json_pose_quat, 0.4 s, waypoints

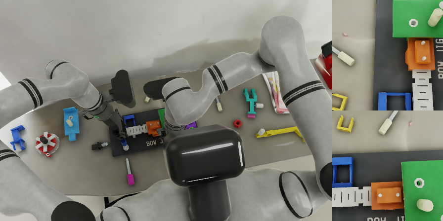R 274 0 63, 17 0 -98, 2 -100 0, 20. L 325 144 65, 1 -25 -97, -100 -3 0, 32. Camera -61 85 870, 47 -9 -88, -20 -98 0
{"right": {"position": [0.274, 0.000, 0.063], "rotation": [0.001, -0.996, -0.011, -0.087], "gripper": 0.020}, "left": {"position": [0.325, 0.144, 0.065], "rotation": [0.089, 0.710, -0.693, 0.091], "gripper": 0.032}}

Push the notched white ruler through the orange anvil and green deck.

{"right": {"gripper": 0.000}, "left": {"position": [0.325, 0.146, 0.074], "rotation": [0.089, 0.709, -0.694, 0.091]}}
